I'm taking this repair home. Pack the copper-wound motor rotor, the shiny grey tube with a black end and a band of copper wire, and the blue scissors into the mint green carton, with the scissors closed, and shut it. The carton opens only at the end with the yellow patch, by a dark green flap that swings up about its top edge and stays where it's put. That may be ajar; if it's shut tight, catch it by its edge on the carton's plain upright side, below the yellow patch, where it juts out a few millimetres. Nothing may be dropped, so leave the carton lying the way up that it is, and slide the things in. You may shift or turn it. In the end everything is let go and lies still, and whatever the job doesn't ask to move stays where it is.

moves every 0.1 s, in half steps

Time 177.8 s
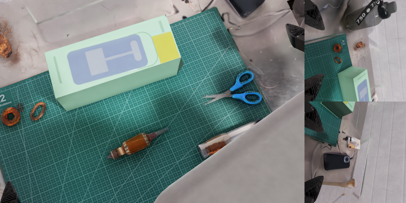C576 R572661337450558565579501561093e603651222 L426662255493559581600501508093e479622135

R482510491498502499460
R463518484496506499460
R444526474494506498460
R436528471494506498473
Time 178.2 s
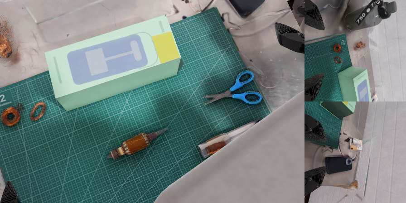C576 R565665334455560566582500557053e601652219 L426662255493559581600501508093e479622135

R439528470494506498488
R437528469494506498495e488498482
R435530468494506498500e485498483
R435528468494504500500
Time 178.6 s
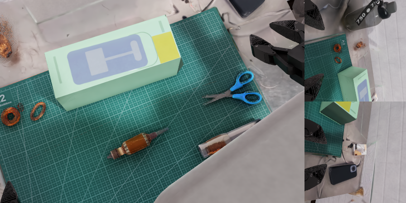C576 R554670328460564566585500552046e596651216 L426662255493559581600501508093e479622135

R435530468492506499500
R435530468493508497500
R433526469494506498500
R433528469494506500500
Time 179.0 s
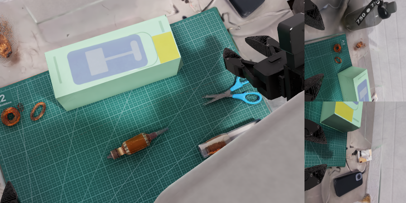C576 R542676323465567566589500546046e591652214 L426662255493559581600501508093e479622135

R435532468494506498500
R443532471494506498500
R444528472494506498500
R453524477494506498500
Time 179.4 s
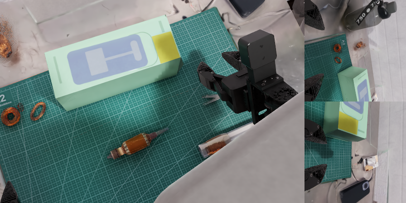C576 R531682317470570565591500542046e590652214 L426662255493559581600501508093e479622135

R458518481496504499500
R466516487496504499500
R474512490
R481508495498502499500
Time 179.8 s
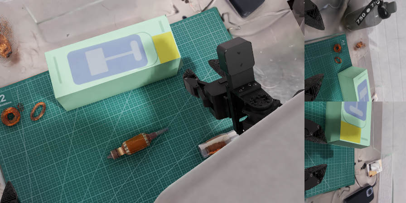C576 R525685314473572564592500539046e589652215 L426662255493559581600501508093e479622135

R483508493
R483506493
R488506493498502499500
R490506494e508504512
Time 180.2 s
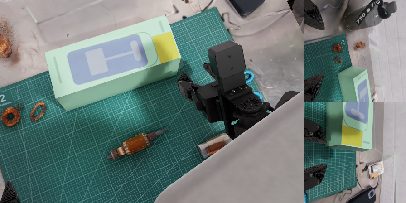C576 R522686313473573563592501538046e588653216 L426662255493559581600501508093e479622135

R488504497e512504513
R492506499501502498500
R491506496
R493504497
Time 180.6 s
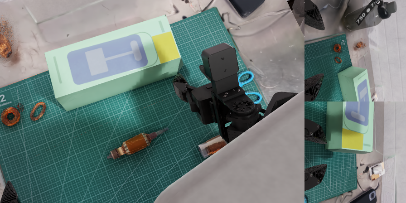C576 R521687312474573563593500538046e589653217 L426662255493559581600501508093e479622135

Re509502510
Re509502510
hold
hold
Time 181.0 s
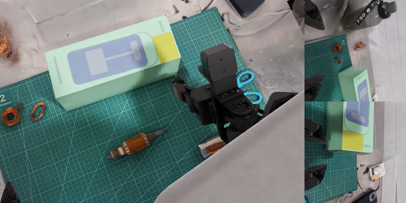C576 R520687312474573563593500537046e590653218 L426662255493559581600501508093e479622135

hold
hold
hold
R496506516
R491514529
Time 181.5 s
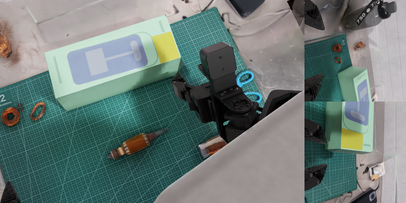C576 R520688313475573563593500537046e590653219 L426662255493559581600501508093e479622135

R496512533
R500508528e516506541
R511504521e530504538
R525504518
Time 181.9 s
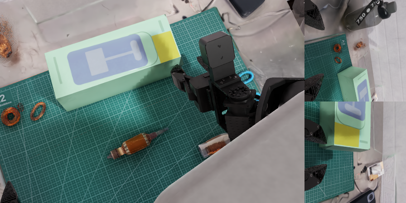C576 R521690319474573563593500538046e593655226 L426662255493559581600501508093e479622135

R527502513
R522502511
R518502509e538496523
R511502504e540496529
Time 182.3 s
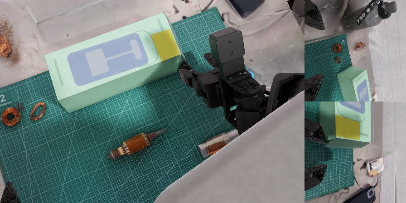C576 R524690321474573563593501537046e598654228 L426662255493559581600501508093e479622135

R513504505
R507502503
R509502506
R510502506e530494522
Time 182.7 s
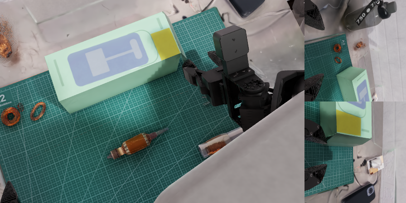C576 R526690322474573563593500537046e601653231 L426662255493559581600501508093e479622135

R511502504e535492525
R509502504
hold
hold
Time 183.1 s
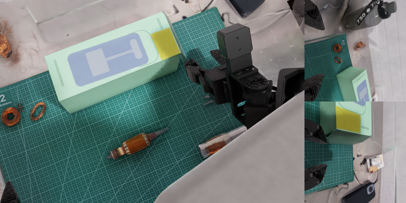C576 R528690323474573564593500537046e606652233 L426662255493559581600501508093e479622135

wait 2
R497514490502494501500
R498528482506488502500
R493544480507480503500
R482552485509474504500
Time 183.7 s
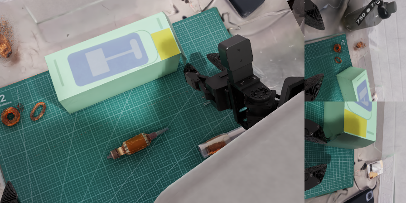C576 R526695322466568565589501546046e615649234 L426662255493559581600501508093e479622135

R483542500506482502500
R487532510502490501500
R494510526504494501500
R507504531504494501500
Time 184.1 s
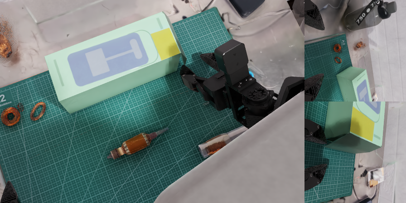C576 R524700324460566563585501553046e620646237 L426662255493559581600501508093e479622135

R522490537512490507500
R539480543519484512500
R549474534521478512500
R551466529520476514500
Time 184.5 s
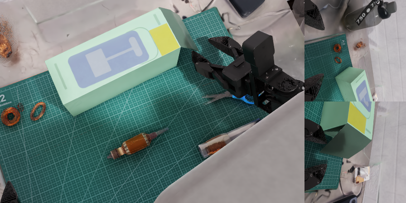C576 R529694332445552565577502564046e631638240 L426662255493559581600501508093e479622135

R545450522520474514500e557448492
R540442520518474514500e547452495
R523428518515472512500
R512420513511472511500
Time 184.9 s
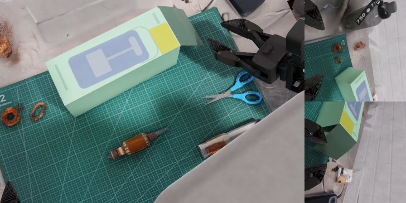C576 R534681335427538557562501578046e641628241 L426662255493559581600501508093e479622135

R488410508508470507500
R472412500505468504500
R455418495506468502500e503488542
R443432491504470501500e491502544
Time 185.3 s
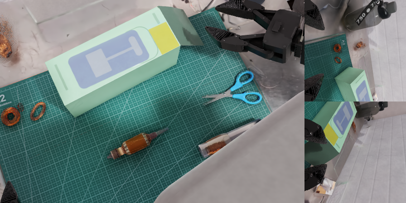C576 R528665334415535540543500590046e644623249 L426662255493559581600501508093e479622135

R456450491502476501500
R474466490500480500500
R516492487500476496500
R546504486498472493500
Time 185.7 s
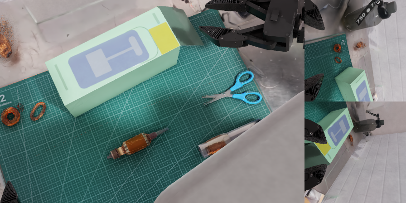C576 R526659331410535524526500597046e645620255 L426662255493559581600501508093e479622135

R565522487499472491500
R564532478499472491500
R546530486498482493500
R539534483500486494500
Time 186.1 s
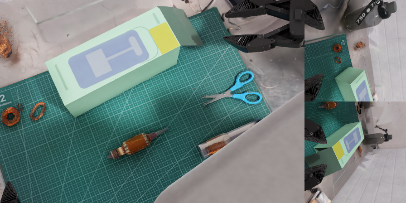C576 R536664327409540509509499600046e648614257 L426662255493559581600501508093e479622135

R539542470500482494500
R549556463498480493500e497510490
R530538477500486496500e495512492
R528536479499488497500
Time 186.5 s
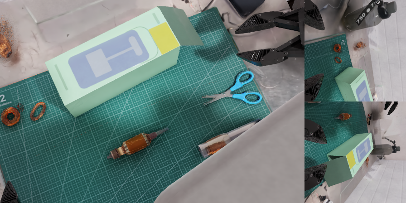C576 R543672322410543499499499600046e648615256 L426662255493559581600501508093e479622135

R535540471500482496500
R545554466498482493500
R528534479500488496500
R528534479500488496500
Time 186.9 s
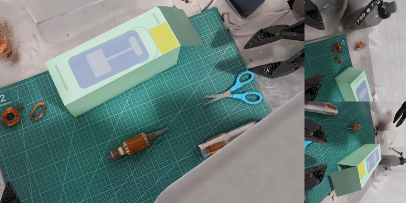C576 R551680316412546488486499599046e647616256 L426662255493559581600501508093e479622135

R530534473501484496500
R531538476500486496500
R525530480499488497500
R518522486499492497500
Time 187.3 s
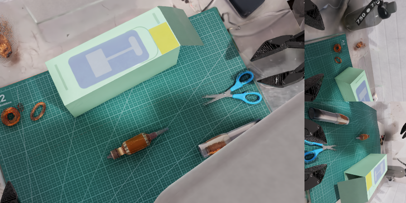C576 R557686312415549480476500597046e646618256 L426662255493559581600501508093e479622135

R513518488499494497500
R511514489e491516494
R511514489500494500500e492516493
R507512492
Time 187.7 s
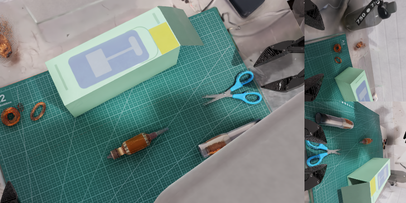C576 R559689310416549476473500596046e644620256 L426662255493559581600501508093e479622135

R508510495500496500500
R507508492
R507510492501496498500
R506510491
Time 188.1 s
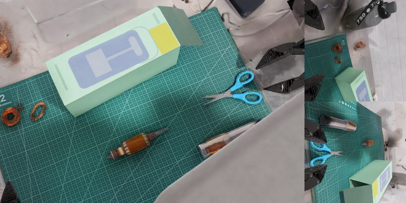C576 R561691309417550475471500596046e644621256 L426662255493559581600501508093e479622135

R503506493
R500504496
R500502496
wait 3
R485506518499500504500
R470512538497502507500
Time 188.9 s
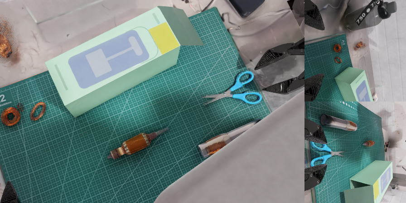C576 R559692310417549474470500595046e641624257 L426662255493559581600501508093e479622135

R459514555498506510500
R456514562498508510500
R454514562498508510500
R454514564498508510500
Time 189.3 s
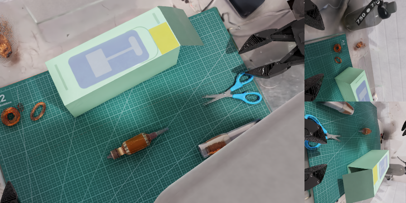C576 R552695320413543477474500597046e632633262 L426662255493559581600501508093e479622135

R454514562497506512500
R454514562497506512500
R471510542500504506500
R468508539500504506500
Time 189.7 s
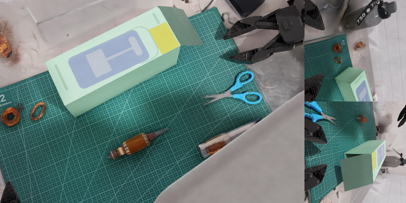C576 R544698331409536480478500598046e617639271 L426662255493559581600501508093e479622135

R458512546497506507500
R449514549496506509500
R446512545498506510500
R438512542498506510500
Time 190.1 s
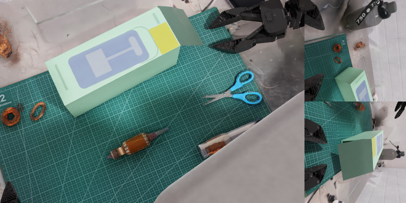C576 R534702340406530483482500598046e603640280 L426662255493559581600501508093e479622135

R455508527499504508500
R457502516499504504500
R451502509497504501500
R446500496
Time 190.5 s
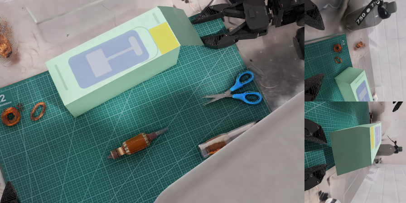C576 R524702343405527485484500599046e592639286 L426662255493559581600501508093e479622135

R452498490e505518476
R487486490e528516472
R511470500
R534458494
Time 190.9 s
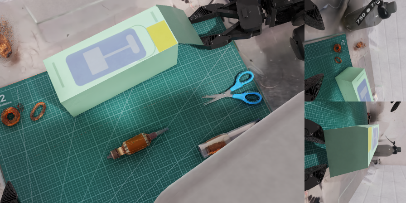C576 R522699341405527484484501599046e599642279 L426662255493559581600501508093e479622135

R541450482
R542438469
R537430461
R528422462
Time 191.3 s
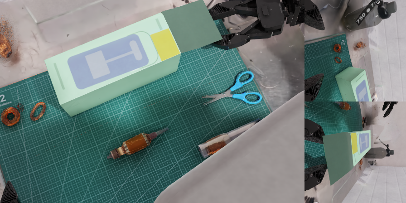C576 R529686336405527485484501599046e616641270 L426662255493559581600501508093e479622135

R524418466501498496500
R506416479503498493500
R492418486504500489500
R466422487504498489500e523480502
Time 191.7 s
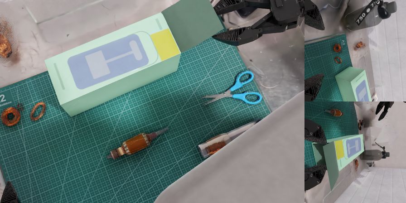C576 R529670331407533485484501599046e628635266 L426662255493559581600501508093e479622135

R451426487504494491500e505488515
R444440489503494493500
R446454490503494493500
R485480490503496493500
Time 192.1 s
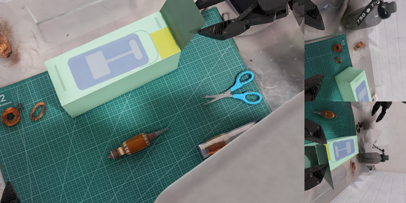C576 R520660329410539482480501598046e628633270 L426662255493559581600501508093e479622135

R519496495505498493500
R530506499
R525504497501498496500
R523504496
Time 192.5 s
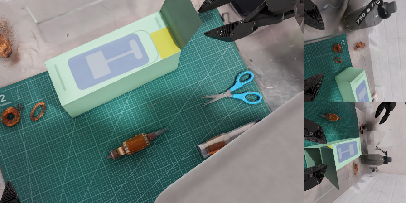C576 R525660328411542481479500598046e630630269 L426662255493559581600501508093e479622135

R520502499
R518504498499500497500
R515502500
R515502500
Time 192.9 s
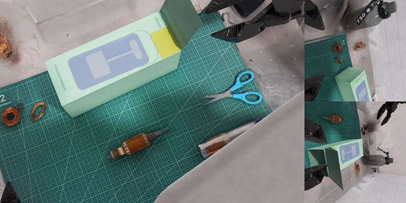C576 R528661328412543481479500598046e632629268 L426662255493559581600501508093e479622135

R513502499
R513504499501500498500
R508502501
R504500501
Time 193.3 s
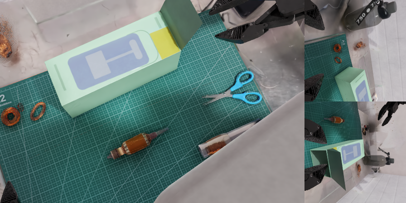C576 R529662328412543481479500598046e633629268 L426662255493559581600501508093e479622135

hold
hold
hold
R495522492501498498540
R487544484501496496540
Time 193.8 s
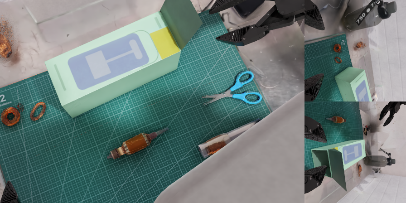C576 R529663328412544481478499598053e633629268 L426662255493559581600501508093e479622135

R480562475499496497539
R478566474499496497522
R478570474499496497510
R485544483
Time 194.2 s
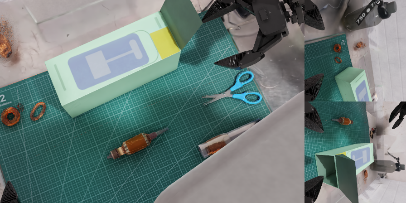C576 R526675323414546478475499597092e629633266 L426662255493559581600501508093e479622135

R483542483498498499500
R479554481501498498500
R475570471499496497500
R483542483
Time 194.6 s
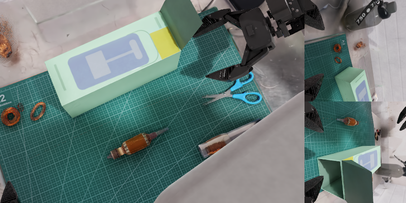C576 R522687318415548476473500596093e625637265 L426662255493559581600501508093e479622135

R476534480499498497500
R465540475
R463542468499496497500e470526488
R459536467e468526489
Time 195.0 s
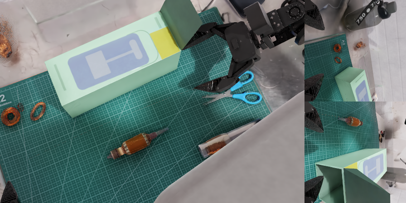C576 R516694314417550475471500596093e621641264 L426662255493559581600501508093e479622135

R449532465498496499500
R461526461
R476516467
R499508463
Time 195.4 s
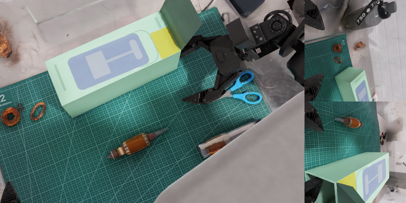C576 R510698307417550473469500595093e619643262 L426662255493559581600501508093e479622135

R510504452
R518504453
R519504458
R528500483
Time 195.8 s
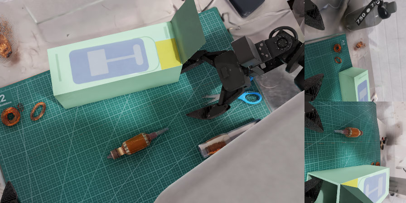C576 R513698299417549473469500595093e623642257 L426662255493559581600501508093e479622135

R535498505
R532498517
R525500512
R520500508
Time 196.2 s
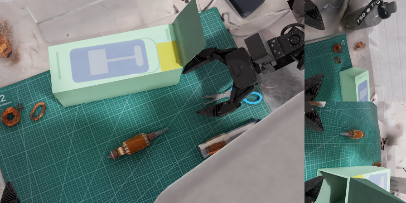C576 R519698301417549473469500595093e626640257 L426662255493559581600501508093e479622135

R519498507
R515500506
R513500505
R511500504
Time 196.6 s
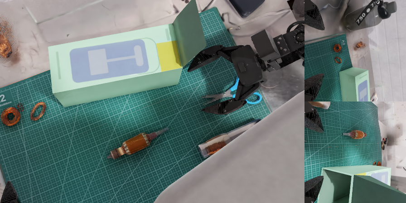C576 R521698303417550473469500595093e627639257 L426662255493559581600501508093e479622135

R510500506
R510500506
R509500504
R504500501
